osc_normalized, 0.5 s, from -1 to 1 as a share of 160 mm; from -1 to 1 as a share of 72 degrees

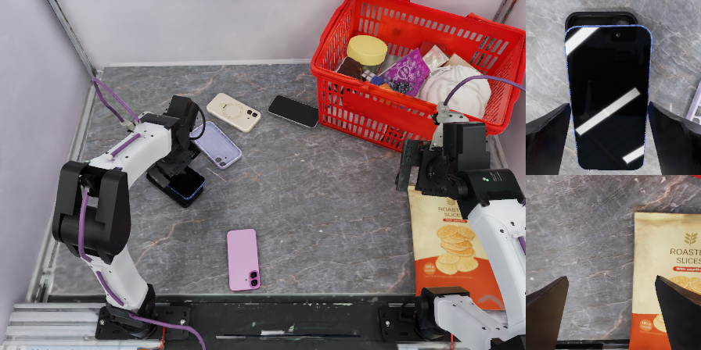R 259 -284 183, 64 3 -77, -7 -99 -9, 83. L 353 269 67, 30 39 -87, 78 -62 -1, 72. Camera -163 13 957, 49 3 -87, 1 -100 -3

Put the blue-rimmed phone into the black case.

[0.000, 0.000, 0.000, 0.000, 0.000, 0.000, -1.00, 0.008, 0.045, -0.076, 0.000, 0.000, 0.000, -0.41]
